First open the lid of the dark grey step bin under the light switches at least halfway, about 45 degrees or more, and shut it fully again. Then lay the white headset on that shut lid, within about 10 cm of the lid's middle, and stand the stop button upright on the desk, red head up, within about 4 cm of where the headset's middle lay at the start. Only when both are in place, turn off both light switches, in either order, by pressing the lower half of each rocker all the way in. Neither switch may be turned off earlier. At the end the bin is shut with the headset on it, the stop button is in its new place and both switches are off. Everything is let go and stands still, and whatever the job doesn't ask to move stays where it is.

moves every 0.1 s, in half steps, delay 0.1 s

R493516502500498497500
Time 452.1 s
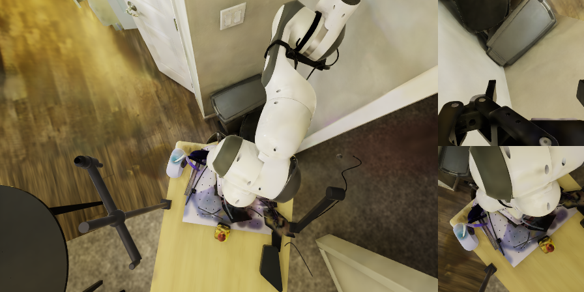C578 R571699383491598515406487531087e524634265

R486532505496496495500
R474562508495494489500
R468584514493492482500
R455616517491490476500
R446638520489488472500
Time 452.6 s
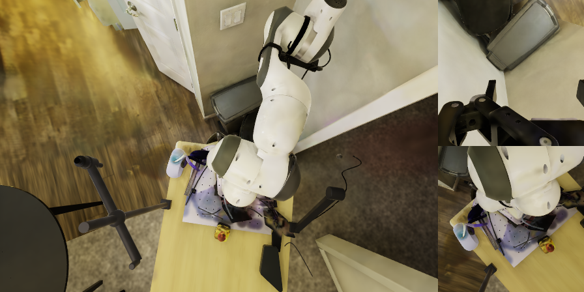C578 R564713385497599510404495526087e523633268

R439656519488488469500
R436664520489486467500
R437666521489486467500
R437664521489486467500
R438664524490486470500
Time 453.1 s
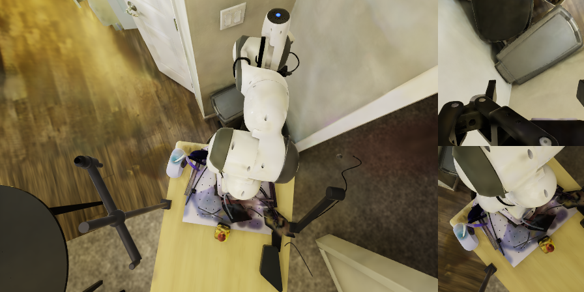C578 R551744388516599501403516516087e522633279

R438664527490484470500
R439666529490484473500
R438668531492484474500
R436670533495484476500
R436672533495484479500
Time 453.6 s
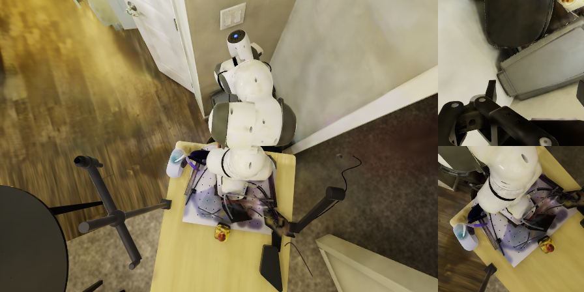C578 R538775390534594497406534503087e522638302

R436672537497484480500
R436672540499484482500
R436676543500482483500
R438678544501482486500
R441682543502482487500
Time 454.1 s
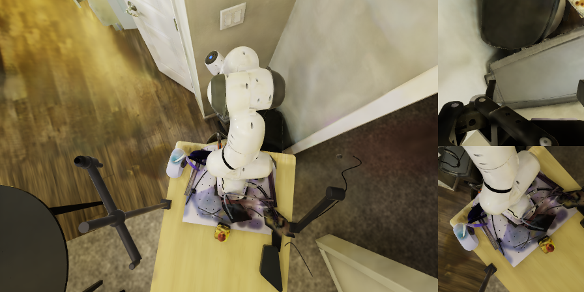C578 R525806392544590499411544490087e517652328

R441682543504482488500
R442684542505480489500
R442686542507478490500
R443686540509478492500
R443688540510478493500
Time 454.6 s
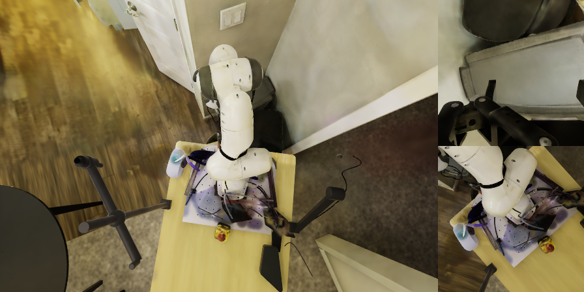C578 R515835394550587504416549479087e507674345

R442688542512478494500
R440688541512476497500
R442684542512476497500
R443678540512476497500
R450656541511480498500
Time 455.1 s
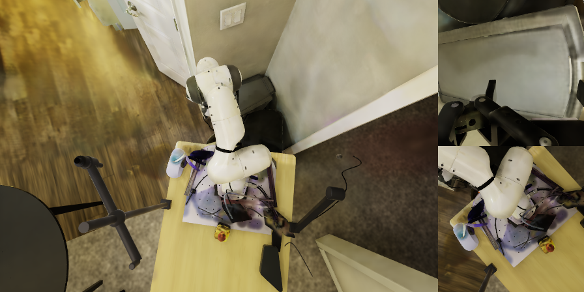C578 R503870395552584515422554469087e494705352

R456636540511482498500
R466604540510486500500
R476578537510488500500
R485546534508492499500
R492522531507494500500
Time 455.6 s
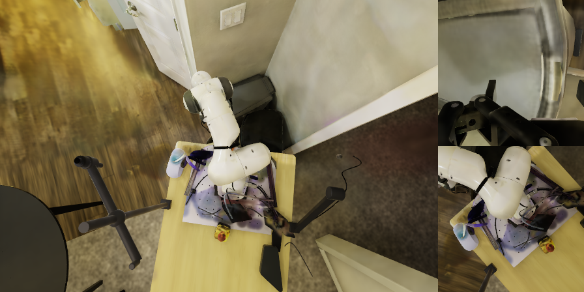C578 R497887397551584520424555465087e489723352

R497508528507496500500
R499500524506496499500
R500498520
R499500514
R500500510
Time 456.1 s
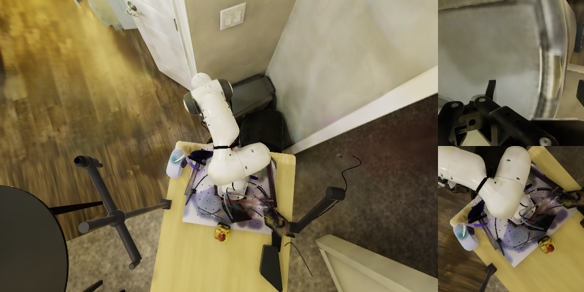C578 R497888400551583523425556464087e489726351

R501502506
hold
hold
hold
hold
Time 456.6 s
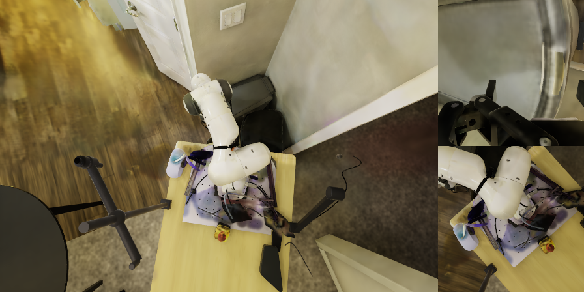C578 R497888400551583524425556465087e489727351

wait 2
R503514502
R508530503
R514556505501500498500
R517578507
R518590509501500496500
R520596510
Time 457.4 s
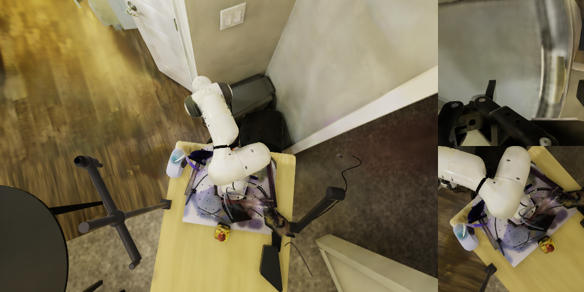C578 R500897401552582525426558465087e490736349

R527580515501500496500
R531562518
R535538523
R535520523
R532508521
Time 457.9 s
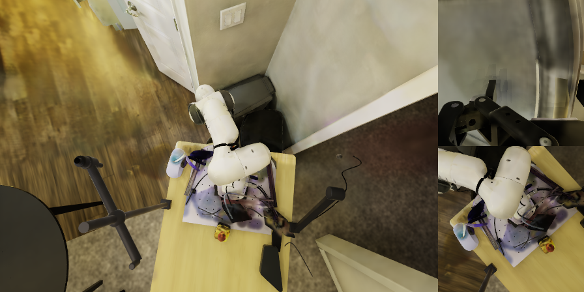C578 R504906403553580528427560466087e493746346

R528502516494502501500
R525502511494502501500
R524502508494502501500
R522490507
R522480507495502496500
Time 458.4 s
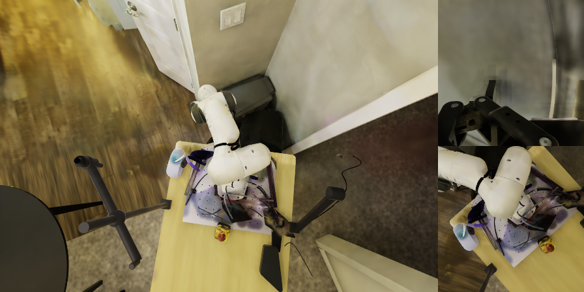C578 R506906405552580528427559466088e494746347

R521468505496502495500
R519456504498502493500
R516440505500502490500e490442520
R515424503501502486500e480428520
R514406501503504482500
R514392498505504479500
R517370497508504476500
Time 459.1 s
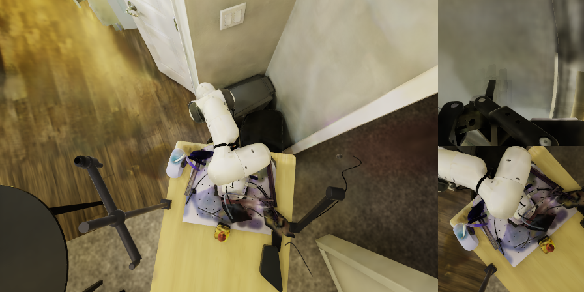C578 R505899405556577529430564467088e491739348

R518354499508504476500
R524334501507504478500
R530318502504502481500
R544304505502504487500
R556294504500504490500
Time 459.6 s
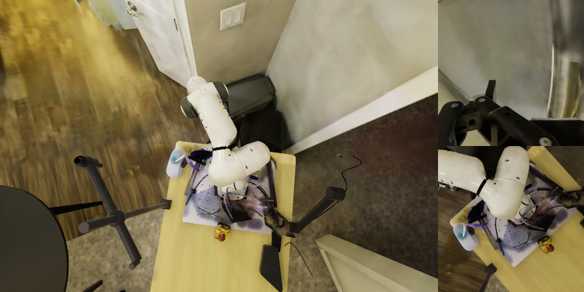C578 R504876407562571533436570469088e485720349

R571292508499504494500
R581296505496504499500
R589304503493504502500
R594316500490504507500
R597326499486502512500
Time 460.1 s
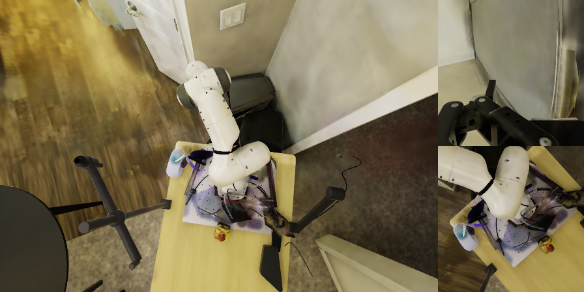C578 R515845415563571533436571471087e490693348

R599336501485502514500
R599346503485500514500
R598356505485500514500
R588378502485498514500
R576398498487500515500
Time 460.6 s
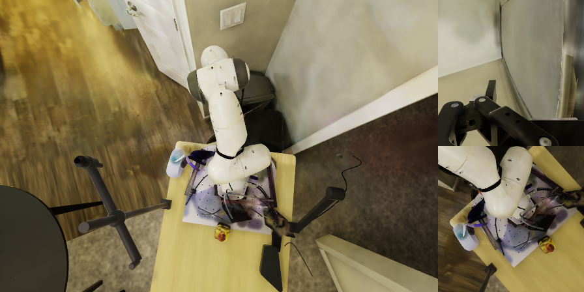C578 R531823421558576530431565469087e502675346

R557424490488500513500
R539444484487500511500
R521464478490500507500
R506476475491502506500
R499484474491502506500
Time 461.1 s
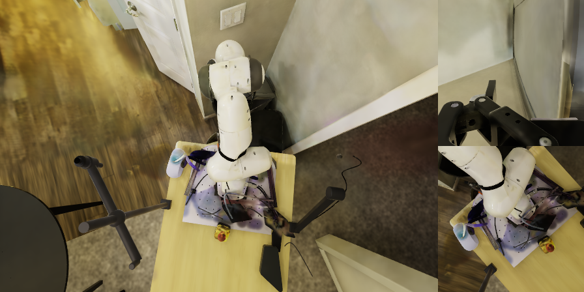C578 R539814423554579528428561466087e510667342

R498486476492502504500
R498486479494500505500
R498486479494500505500
R499486482495500504500
R501486486
